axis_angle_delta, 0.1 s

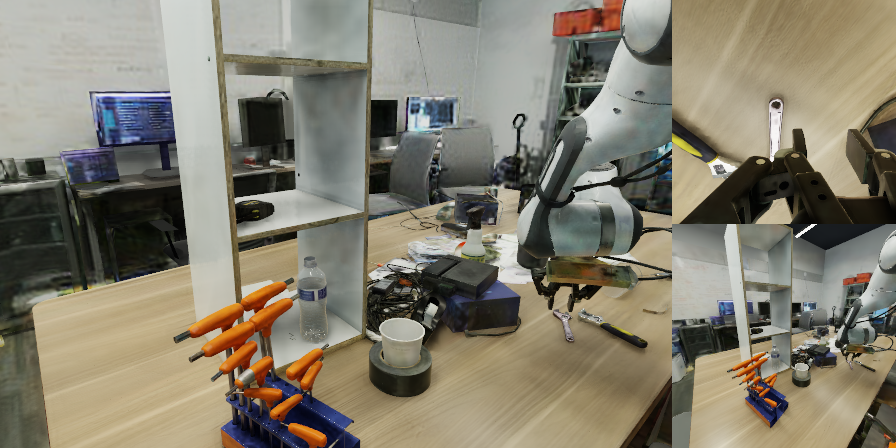R 459 -438 108, 15 -27 -95, 81 59 -4, 36. Camera 90 445 543, 78 -56 -29, -59 -81 0

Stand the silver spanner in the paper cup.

position: 0.5 -3.5 -2.3; rotation: 0.62 0.41 -0.67 2.3; gripper: 3.7
